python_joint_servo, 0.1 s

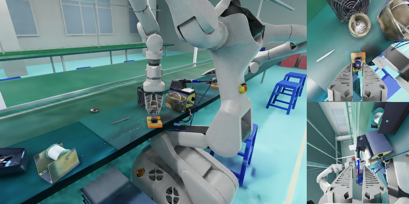R joints -163 -35 58 -129 117 -66 40, 153 -182 188, 47 87 -14, -22 -4 -97, 40. L joints -85 32 162 -150 -144 31 22, 236 183 73, 0 0 -100, -69 -73 0, 39. Camera -287 745 462, 62 -67 -40, -73 -69 1
right.servo_j([-2.847, -0.604, 1.012, -2.250, 2.038, -1.145, 0.699])
right.gripper.move(0.040)
left.servo_j([-1.475, 0.559, 2.824, -2.615, -2.506, 0.544, 0.389])
left.gripper.move(0.039)

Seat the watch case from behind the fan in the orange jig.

right.gripper.move(0.041)
left.servo_j([-1.456, 0.582, 2.837, -2.619, -2.491, 0.533, 0.417])
left.gripper.move(0.034)
